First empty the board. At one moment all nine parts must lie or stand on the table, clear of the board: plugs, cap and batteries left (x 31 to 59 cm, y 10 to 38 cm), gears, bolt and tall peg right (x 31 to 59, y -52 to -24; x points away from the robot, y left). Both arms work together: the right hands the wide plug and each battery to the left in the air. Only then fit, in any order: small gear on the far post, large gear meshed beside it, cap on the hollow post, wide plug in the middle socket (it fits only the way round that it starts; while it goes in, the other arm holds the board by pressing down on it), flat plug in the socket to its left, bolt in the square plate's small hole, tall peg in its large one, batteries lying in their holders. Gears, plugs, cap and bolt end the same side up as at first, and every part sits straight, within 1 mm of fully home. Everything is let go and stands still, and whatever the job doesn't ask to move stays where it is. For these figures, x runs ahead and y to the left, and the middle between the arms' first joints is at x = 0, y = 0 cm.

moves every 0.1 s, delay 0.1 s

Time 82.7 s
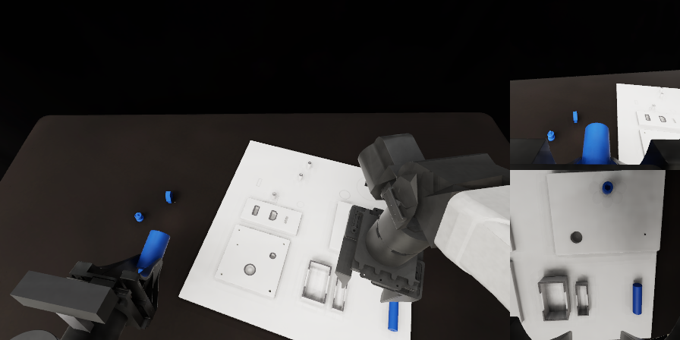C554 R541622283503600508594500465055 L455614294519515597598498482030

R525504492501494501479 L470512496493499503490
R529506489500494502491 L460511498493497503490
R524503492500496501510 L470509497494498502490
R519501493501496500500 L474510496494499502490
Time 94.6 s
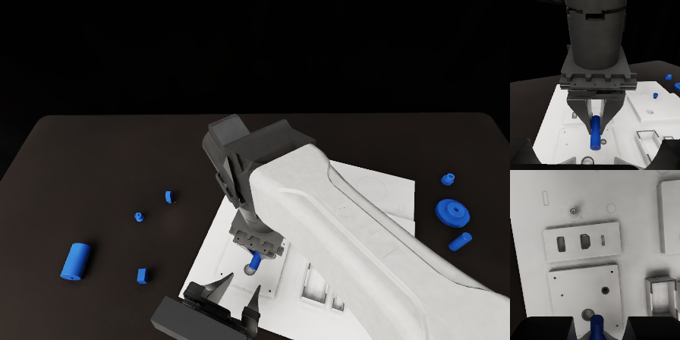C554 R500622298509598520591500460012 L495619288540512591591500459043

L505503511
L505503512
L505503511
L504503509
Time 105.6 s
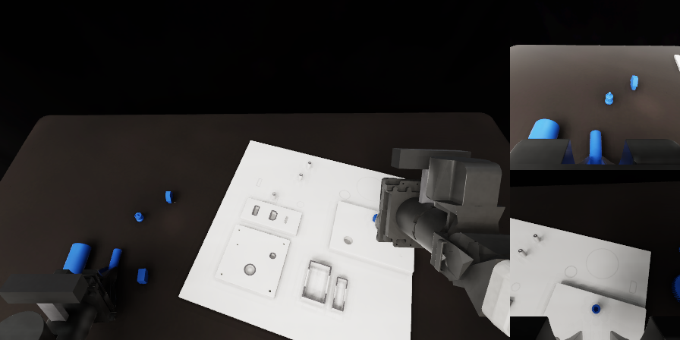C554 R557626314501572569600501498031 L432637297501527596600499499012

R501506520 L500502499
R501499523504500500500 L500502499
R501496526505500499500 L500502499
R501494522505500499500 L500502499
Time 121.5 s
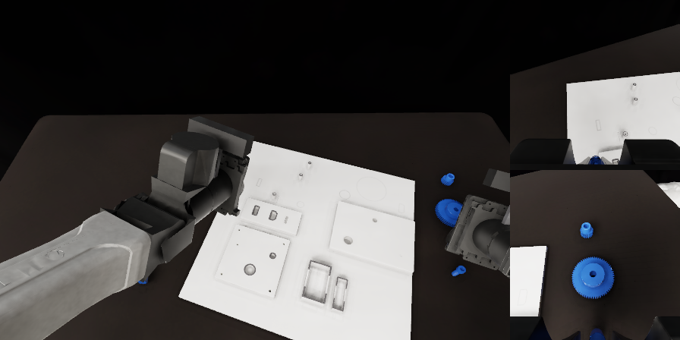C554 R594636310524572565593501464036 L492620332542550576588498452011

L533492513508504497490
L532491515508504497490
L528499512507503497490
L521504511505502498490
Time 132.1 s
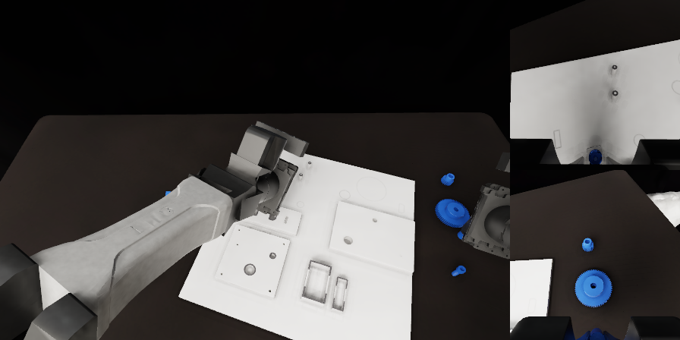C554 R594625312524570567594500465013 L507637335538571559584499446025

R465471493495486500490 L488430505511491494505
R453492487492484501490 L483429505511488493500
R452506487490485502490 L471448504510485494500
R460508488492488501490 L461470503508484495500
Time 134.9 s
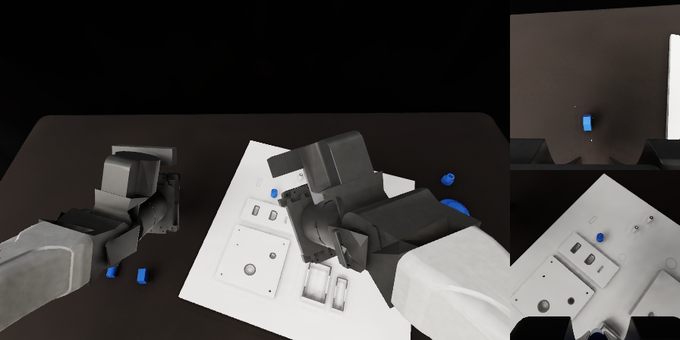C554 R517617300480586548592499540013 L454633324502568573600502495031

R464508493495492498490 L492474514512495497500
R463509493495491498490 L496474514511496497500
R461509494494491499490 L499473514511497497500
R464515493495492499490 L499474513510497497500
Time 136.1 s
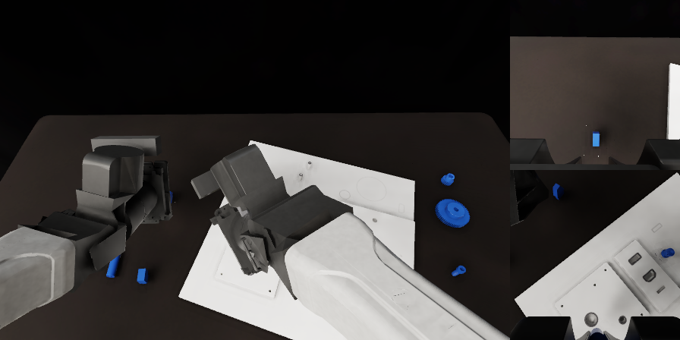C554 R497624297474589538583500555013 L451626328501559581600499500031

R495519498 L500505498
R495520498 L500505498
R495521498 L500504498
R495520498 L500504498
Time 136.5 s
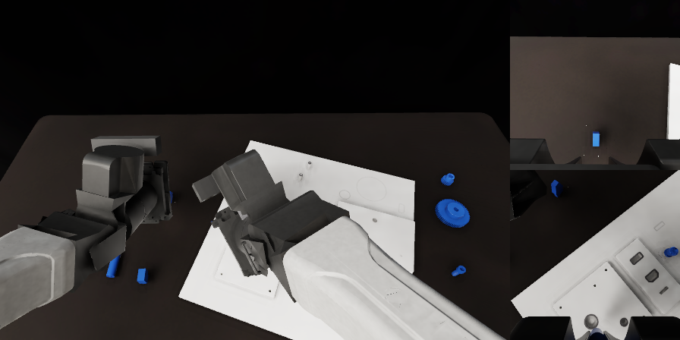C554 R497626297474589538583500555013 L451626328501559581600499500031

R495517498 L500504498
R495514498 L500504498
R495512498 L500504498
R495512497 L500504498
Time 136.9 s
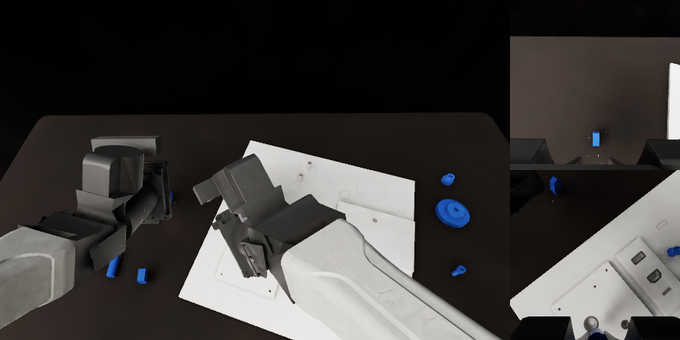C554 R497628297474589538583500555013 L451626328501559580600499500031

R495512497 L500503499
R496511497 L500503500
R497507497 L500502500
R498503499
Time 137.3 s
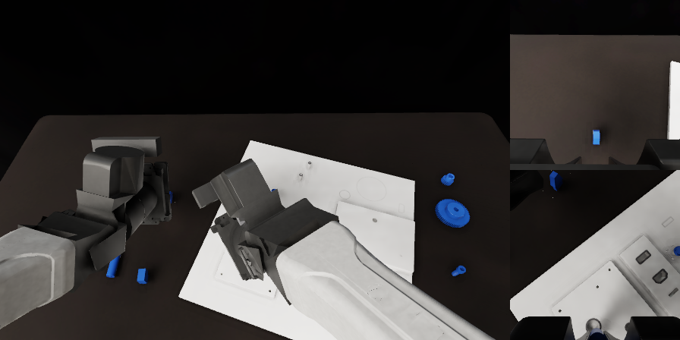C554 R496630297474589537583501555013 L451626327500560580600499500031

hold
hold
hold
hold
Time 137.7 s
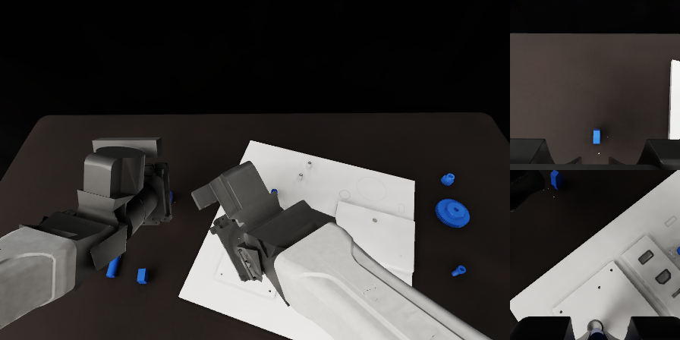C554 R496631297474589537583501555013 L451627327500561580600499500031

hold
R500502500 L501502510
R500505499 L501506518
R500505499 L501504518
R500507499 L502502519
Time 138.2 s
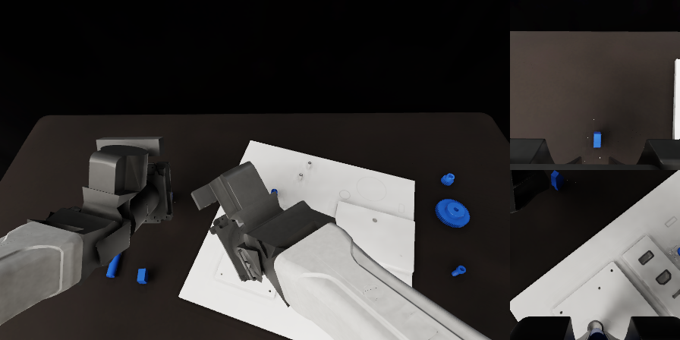C554 R496631297474589537583501555013 L451630329500562579600500501031

R499507500 L503499518503501500500
R499507500 L504497520504502499500
R499505501 L504500516503502500500
R499504502 L503500513504501499500
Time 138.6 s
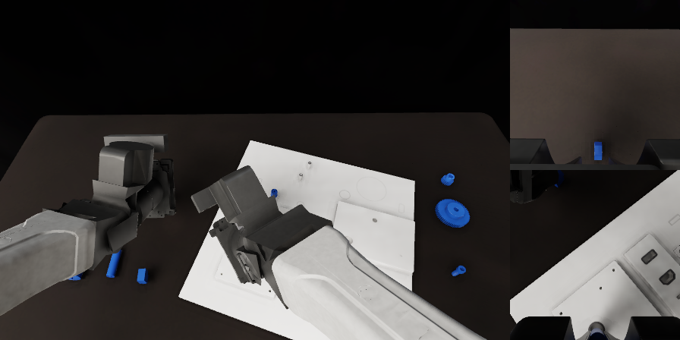C554 R495633297474589537583501556013 L451633333499563578600500501031

R500503502 L503497512505501499500
R499503502 L504496512505501499500
R500503502 L504497511505501499500
R499503502 L503499510505501499500
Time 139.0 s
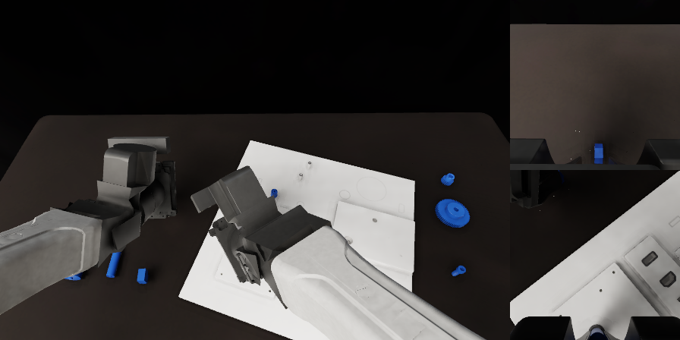C554 R495633297473589538583501555013 L451635334499563577600500501031

R499502502 L503497510505501499500
R499502502 L503494509505501499500
R499502502 L503493508505501499500
R499502502 L503493507504501499500
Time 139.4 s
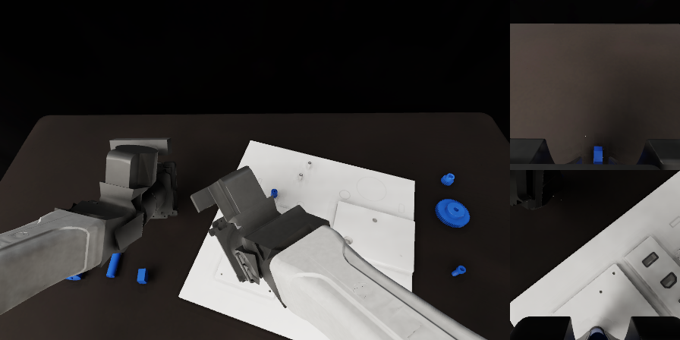C554 R495633297473589538583501555013 L451636334499563578600500501031

R499502502 L502494506504501500500
R499502502 L502494506504501500500
R499501502 L502495505503501500500
R499502502 L502497503
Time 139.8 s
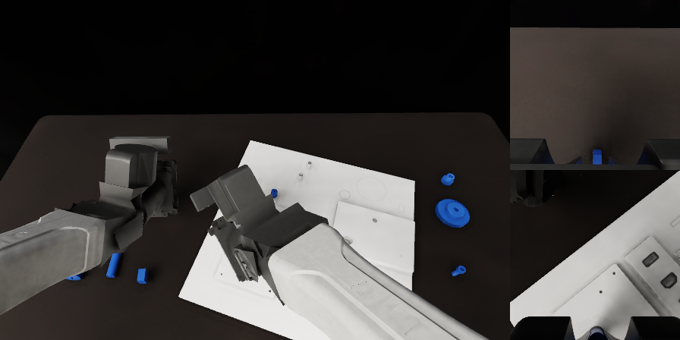C554 R495633298474589537583501555013 L451635336500561579600500501031

R499501502 L501498502
R499501502
R499501502
R499501502
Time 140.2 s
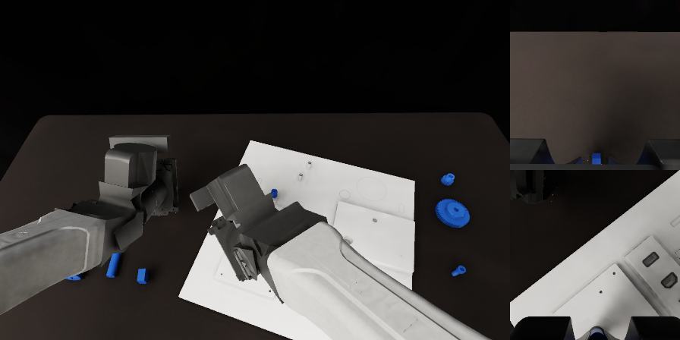C554 R495633298474589537583501555013 L451635336500560580600500500031

R501502500505500502490
R502502498509500505490
R503503496513500508490
R504503494514500509490
R505504493514500509490
R506504491514500508490
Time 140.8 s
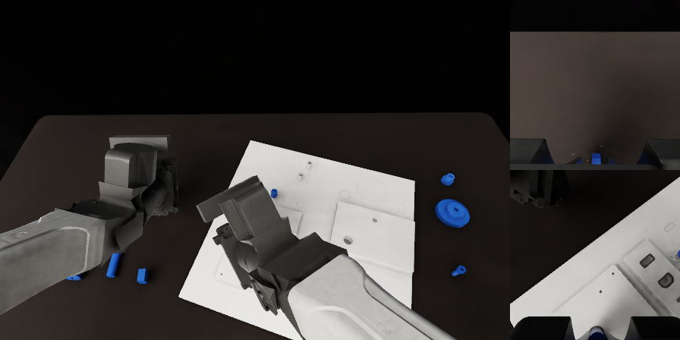C554 R495633297467581548583501556013 L451635336500560580600500500031

R506505491513500508490
R506506491512500507490
R505505493505500503490
R504506494498500498490
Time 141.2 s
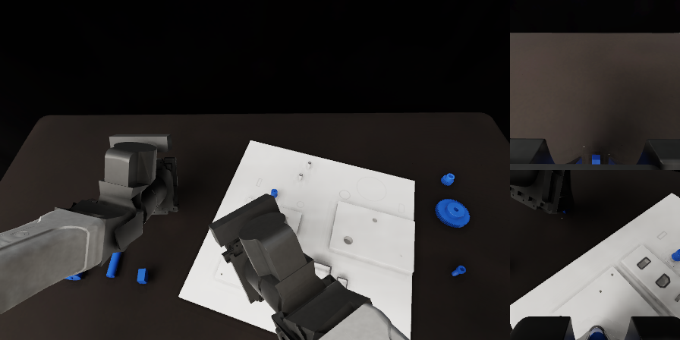C554 R495634296460571558583501556013 L451635336500560580600500500031

R504506494495500496490
R504506494495500497490
R505506494496500497490
R505506494497500498490
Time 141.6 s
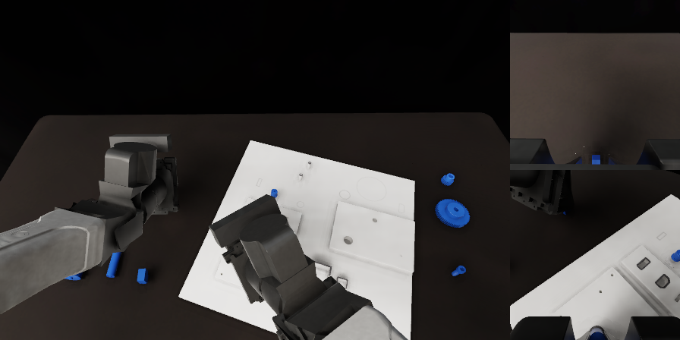C554 R495634296460570559583501556013 L451635336500560580600500500031

R505506494497500498490
R505506494497500498490
R504506494497500498490
R504506494497500498490
R504505494497500498490
R504505494497500498490
R504505494497500498490
R504505494497500498490
R504505494497500498490
R504505494497500498490
R504505494497500498490
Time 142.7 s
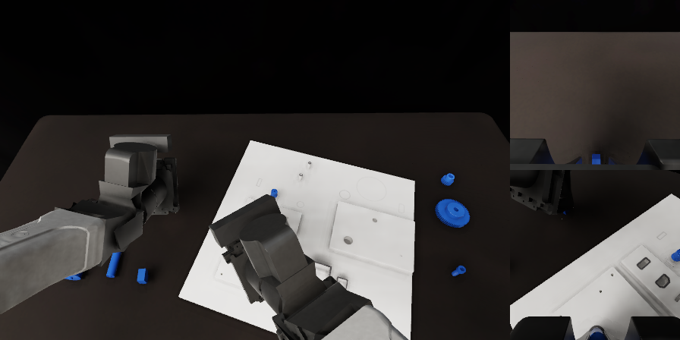C554 R495634296460570559583501556013 L451635336500560580600500500031

R504505495498500498490
R504505495
R503504495
R498494503502500501515 L500500500500500500470
R493483511506500504515 L500500500500500500470
R492484511506500504515 L500500500500500500483
R488478518510500506500 L500500500500500500494
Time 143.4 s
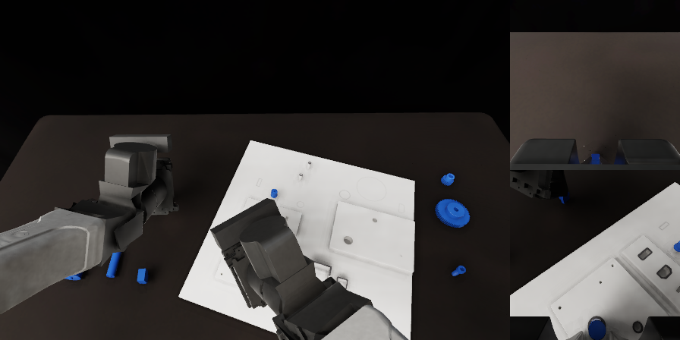C554 R497636294462574556583501556030 L451635336500560580600500500007

R487476520511500507500 L500500500500500500494
R486476519511500508500 L500500500500500500494
R486476519511500508500 L501485502502500499494
R486476519511500508500 L502470504503500499494
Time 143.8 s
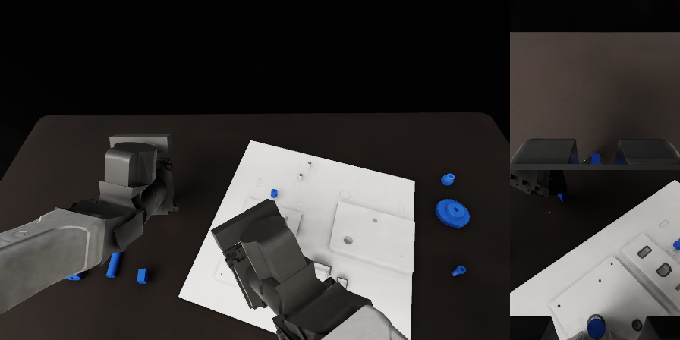C554 R497636294462574556583501555028 L451635336500560580600500500007

R486477519511500507500 L502466505504500499494
R489463516510500507500 L503449504502502497494
R492450512510500507500 L502434500500504496494
R500442510509504506500 L517439496497507494494
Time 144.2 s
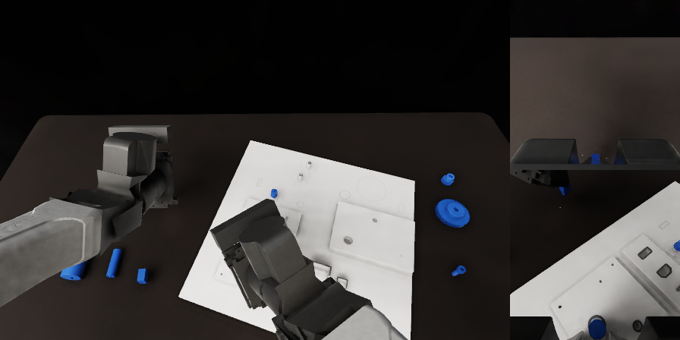C554 R497635294462574556583501556028 L452630338501561579600499499007

R507441509509509506500 L530451491496508492494
R513450507507512505500 L537472485493509493494
R527470506504515502500 L543495478488509493494
R539484506503516501500 L548504476487509494494
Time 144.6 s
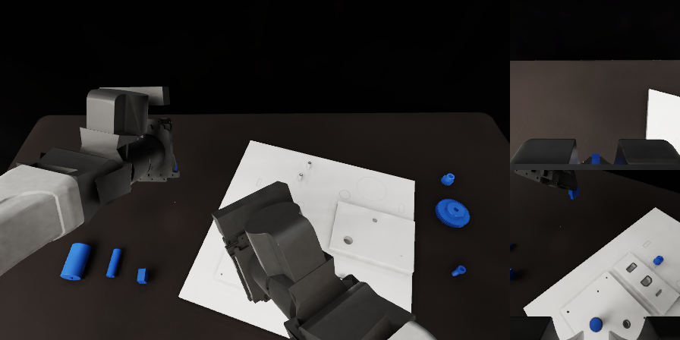C554 R498621294461569561586502552028 L459614340510561578599493492007

R549491508503518501500 L549508479487509493494
R541494507503515500500 L535511483489506495494
R532495505503512500500 L534513483489505495494
R525494506504509500500 L535511483489505495494
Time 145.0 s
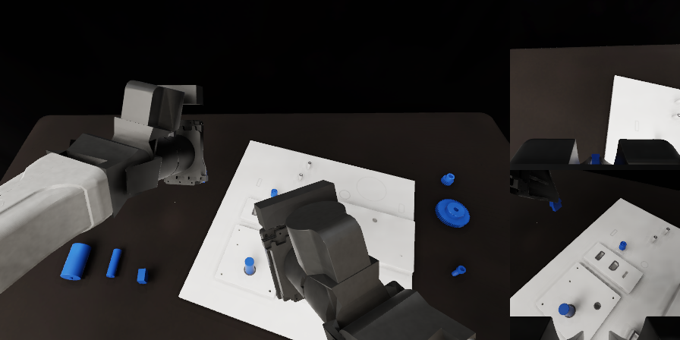C554 R510620294471570565592503539028 L473615336521568570598486484007

R526495504504509501500 L543507485490506494494
R522494506505508501500 L536504487492505495494
R525494506505508501500 L537506485491506495494
R527494506504509500500 L537509484489506494494
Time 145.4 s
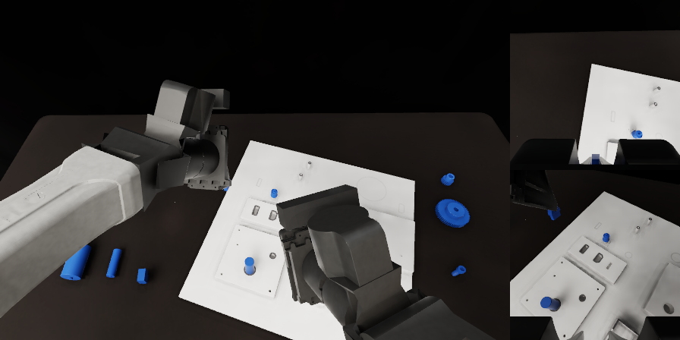C554 R517621293475571566594502533028 L485617333528572563596481479007

R527494506504509500500 L533509487490505495494
R533495505504511500500 L527513487492504496494
R540497503504512500500 L519516488494502497494
R548498501503514499500 L514517491496501498494
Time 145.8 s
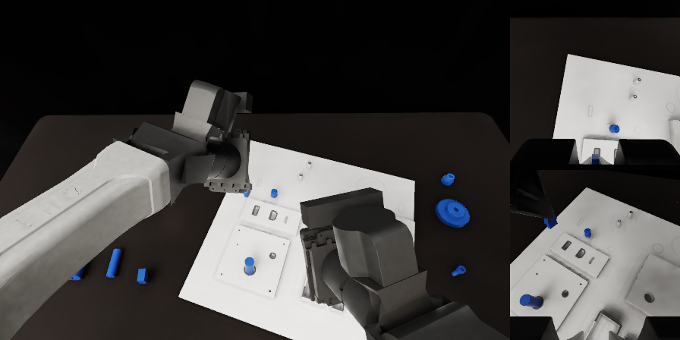C554 R525622293481572567597502525028 L494619330535575556594475476007

R539497502503512499500 L510515495497500498494
R537497502504511499500 L508516496
R539498502504511499500 L506517497
R546499501503513499500 L505517498
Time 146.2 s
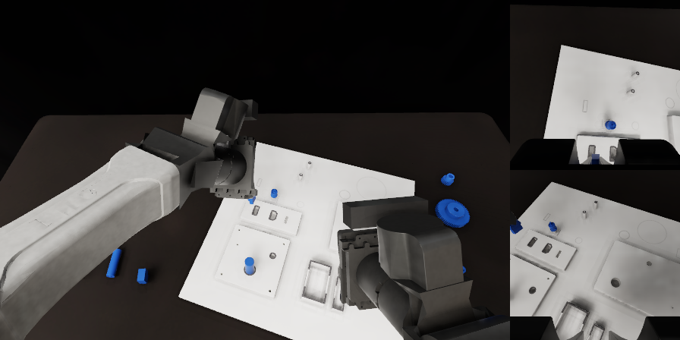C554 R537623291491574567599502512028 L496623329535577554593474476007

R538497503503510499500 L505515498
R536495504504509499500 L506514499
R538496503505509499500 L505512499
R545496503505511499500 L505512499
